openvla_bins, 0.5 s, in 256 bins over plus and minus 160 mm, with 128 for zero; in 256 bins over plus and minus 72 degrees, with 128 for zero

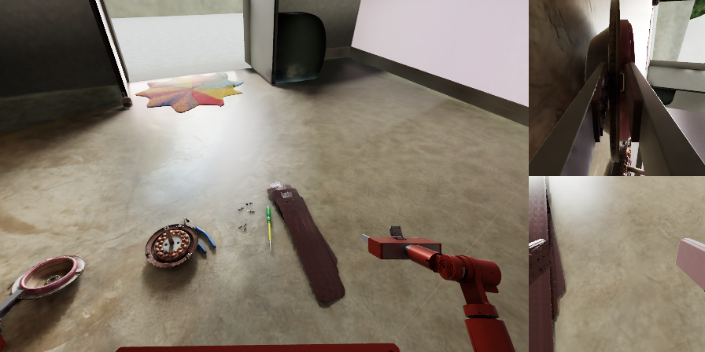R 380 205 828, -3 4 100, 100 2 2, 94. L -749 366 766, -2 -39 92, 0 -92 -39, 11. Base. Camera 847, 1 -77 -63

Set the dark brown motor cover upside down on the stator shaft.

128 128 128 128 128 128 255 129 102 120 108 125 139 0 128 128 128
